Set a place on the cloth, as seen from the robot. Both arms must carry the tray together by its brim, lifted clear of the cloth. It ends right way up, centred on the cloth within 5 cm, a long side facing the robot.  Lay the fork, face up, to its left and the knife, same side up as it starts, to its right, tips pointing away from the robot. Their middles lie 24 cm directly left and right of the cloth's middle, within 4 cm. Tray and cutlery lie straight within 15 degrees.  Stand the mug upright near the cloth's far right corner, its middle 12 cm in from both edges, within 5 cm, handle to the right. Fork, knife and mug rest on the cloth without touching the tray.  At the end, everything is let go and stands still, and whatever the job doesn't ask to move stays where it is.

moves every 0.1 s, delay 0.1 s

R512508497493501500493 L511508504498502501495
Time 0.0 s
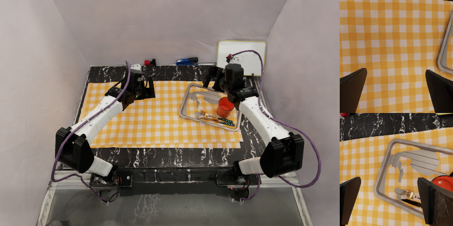C559 R547675403484548587595532500091 L462685396511564576599484498091

R524517494487501500493 L522516508496504501495
R535524491481502499488 L532522512495506501490
R541525490478503499492 L540519515496507501494
R538521489478501499488 L544510518499507499490
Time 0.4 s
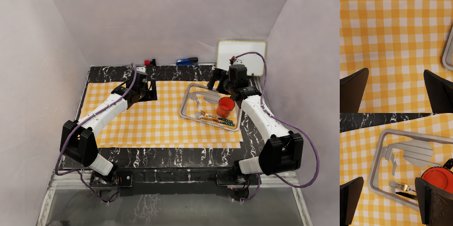C559 R554681401487559580595532492081 L465694397511571570599488497083

R536518488478500500493 L544503520500507498494
R536520487478499500488 L544504521500507497490
R536521486477499499492 L544506520500507497494
R536521485477499499488 L544509519499507497490
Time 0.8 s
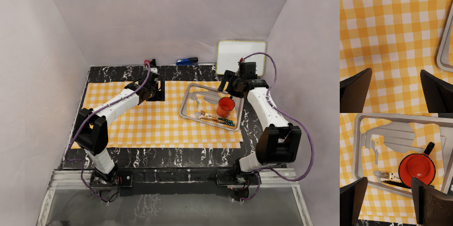C559 R567689399490575566594529482067 L476701401514575565599490490073

R537521484477499499493 L545510518499507498494
R537520483477499500488 L545509519499507498490
R538520483477499500492 L544509518498507498494
R537521483476499500487 L543511516497508499490
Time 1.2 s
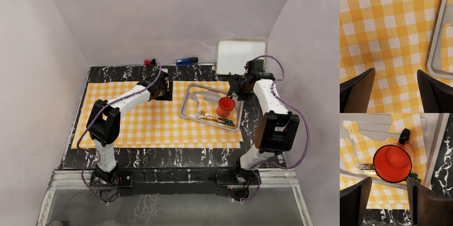C559 R578697396491588547593524473054 L487709406518578560598489484062

R535523483475499500491 L542513514496508499494
R532526482477499500489 L542514512496508500490
R529528482479499500495 L542515511495508500494
R522529484486499499500 L540514509496508501490
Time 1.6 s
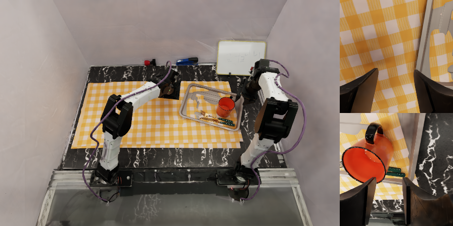C559 R588707394491596526593518467040 L499716411522581555597488479051

R517526489492498499500 L535511508496508501494
R513522493497498498500 L528509505497507501500
R509517495498498498500 L519502502498506501500
R508518496 L516500501499505501494
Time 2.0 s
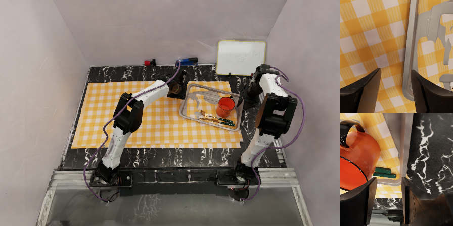C559 R592714391490598518593516467039 L507721414524583550596488475044

R508516498 L516499501499505501494
R507518497 L518498503500505500500
R507517497 L517500501499505500500
R507515497 L514501499499505501500
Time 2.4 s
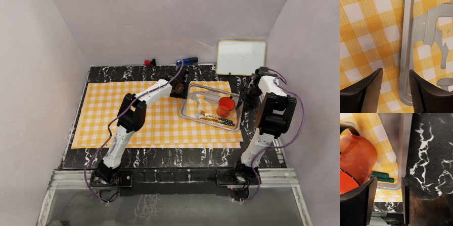C559 R592718391490598518593516467039 L510723416524584549596488474039

R507514497 L513500500499505501500
R506513496 L514499501500505500500
R506514496 L514499501500505500500
R506511496 L512498499500504500500
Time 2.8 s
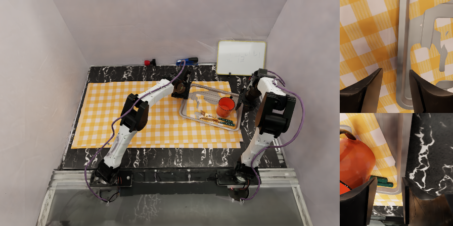C559 R592721391490598518593516468039 L513725416524585546595488472039

R506508496 L510495498501504500500
R506505496 L508494498501503500500
R506504495 L508493498501503500500
R506504495 L508493499501503500500
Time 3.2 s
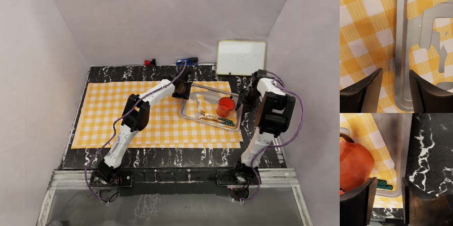C559 R592723391490598519593515468039 L514726416524586545595488472039

R505504495 L508493499502503500500
R504503495 L507494499502503500500
R502502496 L504497498
R500500497 L501498500
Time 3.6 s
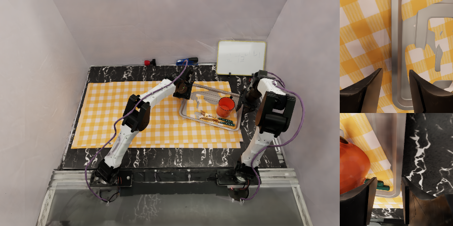C559 R594724391491598517594514467039 L515725416525585545594488469039

R499500498 L499498502
R499500498 L499498502
L499498502
L499498502
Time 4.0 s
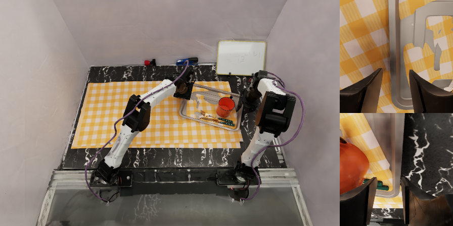C559 R594724390492598517594514468039 L516725416526585545594489468039

L499498502
L499498502
L499498502
L500498501
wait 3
R501509501 L501509502
R503520503 L503519502
R503525503 L503524502
R504526506 L502530502
R504520508 L499535499
R504515510504500499500 L498536497497499501500
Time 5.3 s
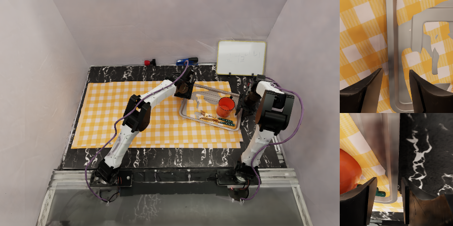C559 R594731388490599513593513467039 L517726417527584547594488468039

R503509509504500499500 L498530496497499501500
R503505508504500500500 L498524497
R502503507503500500500 L498519497
R502503507503500500500 L498518497
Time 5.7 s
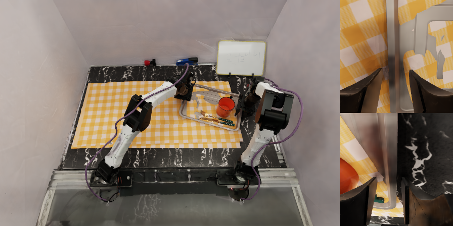C559 R594734389491599514593514467039 L517730417527584547594488468039

R503503507503500499479 L497518496497499501479
R503503507503500499479 L497519495497499501479
R502503506503500499484 L497517495497499502484
R501502504 L499516494
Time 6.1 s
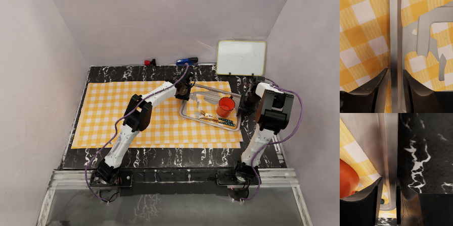C559 R595734389491598515593514467019 L517730418527584548594488468019

R500502504 L499516494497500501500
R500502504 L499515494497500501500
R500502504 L499515494497500501500
R500501504502500500481 L499515494497500501482
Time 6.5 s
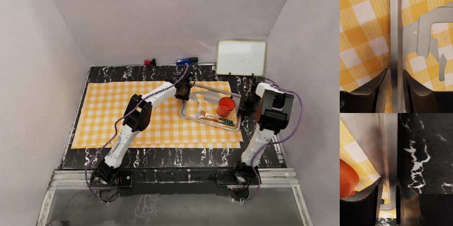C559 R595734389491598515593514467019 L517730418527583548594488469018

R500502504502500500482 L499515494497500501482
R500502504501500500483 L501515493497501501489
R499502504501499500483 L505514489496502501500
R499502504501499499483 L503514488495502502500
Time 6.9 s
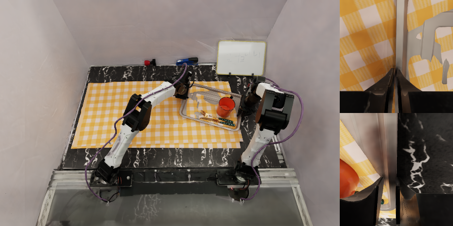C559 R595734389490598515593514467018 L516731420526582550595488470000

R499502504 L502514487495502502500
R500493504 L502506487495502502500
R500485504 L502498488495502502500
R500477504 L502490487495502502500
R499469504 L502482488495502502500
R499462504 L501474489496501502500
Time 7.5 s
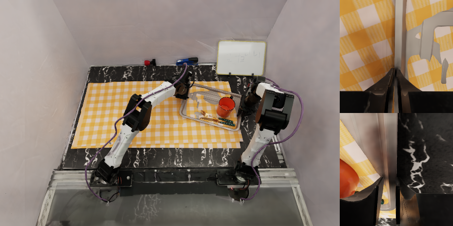C559 R595734389490598515593514467018 L516730419526583549594488469000

R500454505 L499466493
R500457504 L498467499
R499462503 L498468504
R498468501 L498471507503499499500
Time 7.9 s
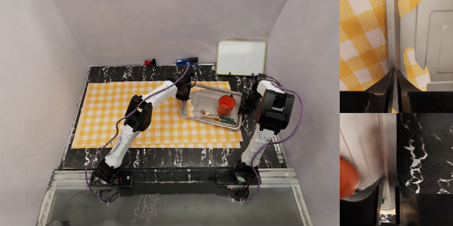C559 R595730391490598515594514468017 L517729415525587543594488468000

R498469501 L499475507504499499500
R498469501 L500474508504499498500
R498469501 L500474509505499498500
R498471500 L500474509505499498500
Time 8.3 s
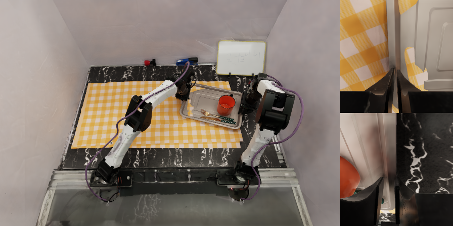C559 R596730391490598515594514468017 L516729414525587542594489468000

R499476499 L499479508504499498500
R499485498 L498485505503499499500
R499496498 L497489503
R499503499 L499490502
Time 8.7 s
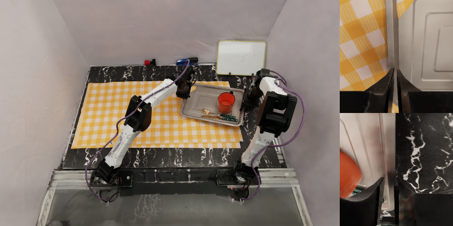C559 R596721391491598518594514468015 L517725416526586544594488468000

R500505499 L499490503
R500505499 L499490502
R500505499 L500490502
R500505499 L500491502
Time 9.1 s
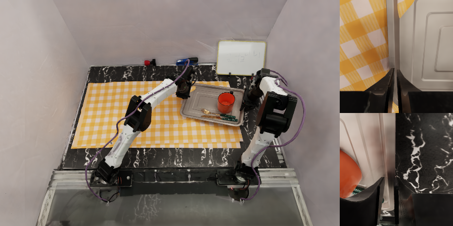C559 R596721391491598518594514468015 L517725416526586544594488468000

R500505499 L500494501
R500505499
R500505499 L500503500
R500505499 L500504500
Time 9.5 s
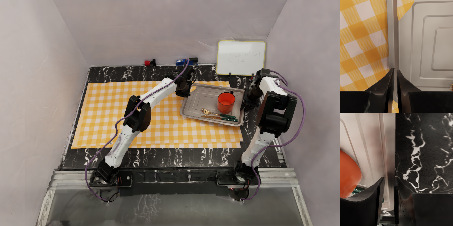C559 R596721391491598518594514468015 L517722416526585546594488468000

R500504499 L500504500
R500504499 L500504500
R500504499 L500504500
R500503499 L500504500
R500502499 L500504500
L500503500
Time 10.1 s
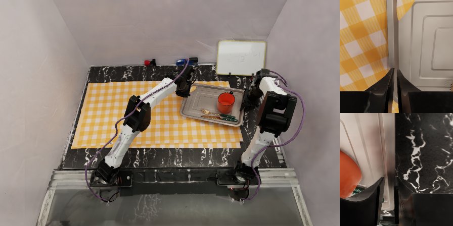C559 R595722391491598517594514467015 L517722416526585546594488469000

L500503500
L500503500
R500508500 L500510500499500500514
R500515500 L500516500499500500513
R500521499 L500523500499500500525
R500526498 L499529499499500500514
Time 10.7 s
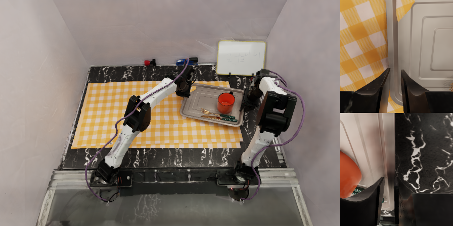C559 R595723391491598517593514467015 L517722416527585546594488468014

R500521497 L499524499499500500510
R500518498 L500520500500500500513
R500515498 L502515502501500499513
R500514498 L501516501501500499509
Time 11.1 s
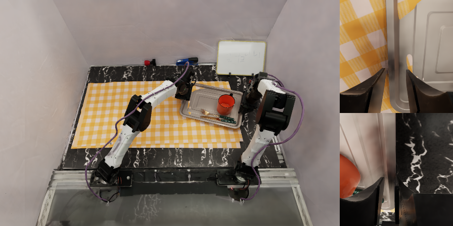C559 R595728391491598516593514467016 L517728416526585545594488469033

R500514498 L500518500
R500513498 L499517499
R500512497 L500513500
R500512497 L500515500
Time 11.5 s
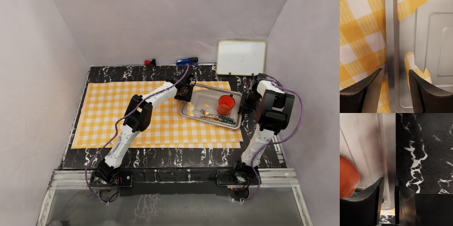C559 R595731391491598516593514467016 L517731416526585546594488469038

R500512497 L499515499
R499512497 L500514499
R499510497 L499514498
R499507497 L498513498
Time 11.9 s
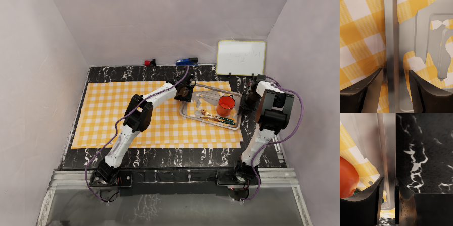C559 R595732391491598516593514467016 L517733417527584547594487468038

R500506497 L498511498
R500505497 L498512498
R500505497 L498512497
R499505497 L498512497
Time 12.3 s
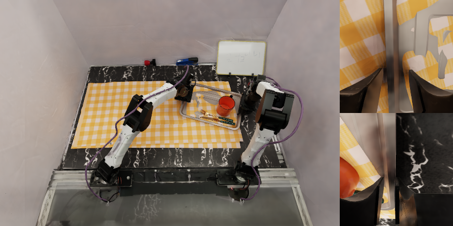C559 R595733391491598517593514467016 L518733417527584547594487468038

R500505497 L498511497
R500505497 L498509498
R500505497 L498509497
R500505497 L498509497
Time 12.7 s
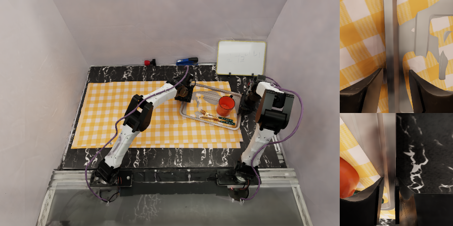C559 R595733391491598517593514467016 L518733417527584547594487468038

R500504497 L497509496497500502500
R499504497 L497509496497500502500
R500504497 L497508496497500502500
R500504497 L497508496497500502500
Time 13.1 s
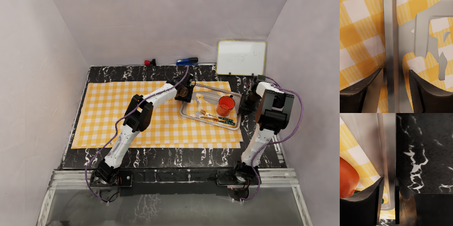C559 R595733391491598517593514467016 L518733417528584548594487468038

R500504497 L497508496497500502500
R499504497 L497508496497500502500
R500504497 L497508496497500502500
R500504497 L495507497497500502490
R500504497 L494506497498500502490
R499504497 L494506497498501501482
R500504497 L497506496498501501488
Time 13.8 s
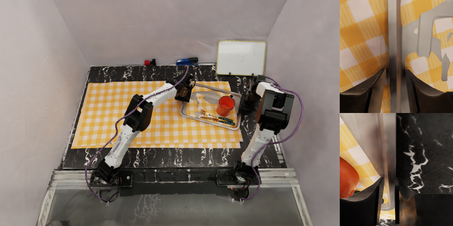C559 R595733391491598517593514467016 L517733418526584548594488469027

R500504497 L498506496498501501491
R500504497 L500505495
R500504497 L500505496
R499504497 L499505496
R499504497 L498505497499501501482
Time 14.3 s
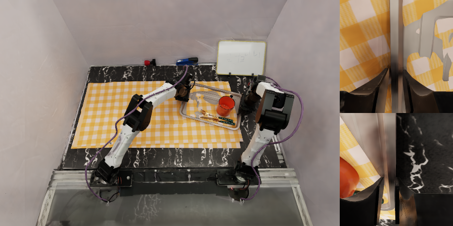C559 R595733391491598517593514467016 L516734418526584547594488470018

R500504497 L498505497499501501482
R500504497 L498505497499501501483
R500504497 L499505497
R499504497 L498505497
R500504497 L498505497
R500504497 L498505497
R500504497 L498505497
R499504497 L498505497
R500504497 L498505497
R500504497 L498505497
R500504497 L498505497
R499504497 L498505497
R500504497 L498505497
R500504497 L497505497
R500504497 L497505498
R499504497 L497505497
R499504497 L498505497
R500496497 L498496497
R500488497 L498488497
R500480497 L497480498
R500472497 L498471498
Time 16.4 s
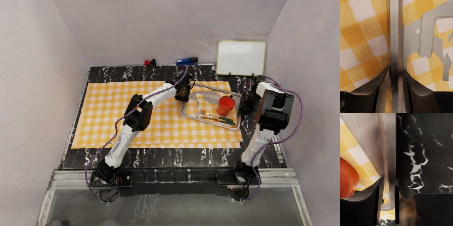C559 R595733391491598518593514467016 L516734418527584547594487469018

R500464499 L498463499
R500457500 L499456500
R501459503 L501458503
R503462508505500499490 L502461507505500498490
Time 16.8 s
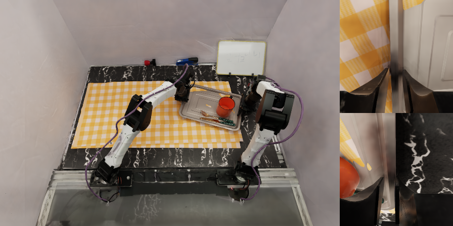C559 R595732389490599513593514467016 L515732415525587542594487470018

R504466511507500499490 L503464510507500498490
R504467513508500498490 L504464513508500497490
R504467514508500498490 L505464513509500497490
R504467514508500498490 L505465513509500497490
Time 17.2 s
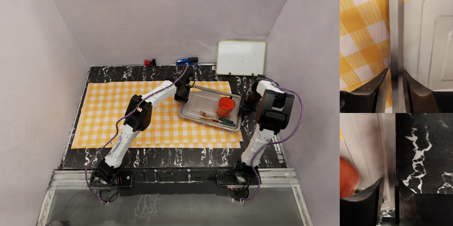C559 R594730387489599510593514466016 L515731413524589539595488470018

R504469514508500498490 L505466513509500497490
R503475512507500499490 L503470512508500498490
R500485509505500500490 L501476509507500499490
R498496504 L499482506505500500490
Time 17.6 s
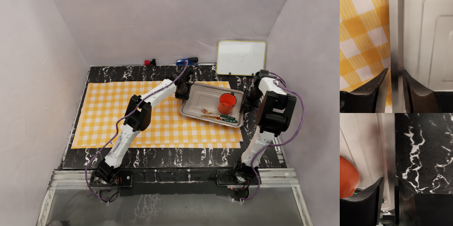C559 R596722390493599515594512467016 L516727416526587542594486470018

R498504501 L498486504504501500490
R498505500 L499487503504501500490
R499505500 L500489503503501500490
R500505500 L501491503503501499490
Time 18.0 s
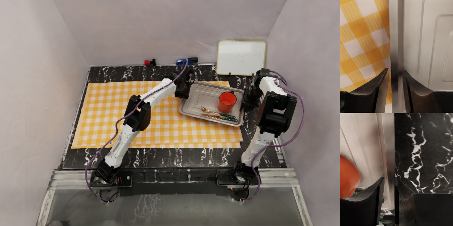C559 R595721391491598517594514467016 L516725416525587543595487470018

R501505499 L503495502
R502505499 L504497502
R502505498 L504498502
R503505498 L504499502
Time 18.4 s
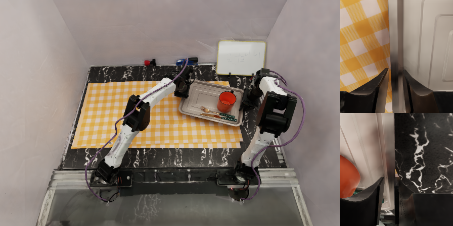C559 R594721391490598517593516468016 L515723416524586545595489469018

R502505498 L504499502
R502505498 L504499501
R502505498 L504499501
R502505497 L503499500
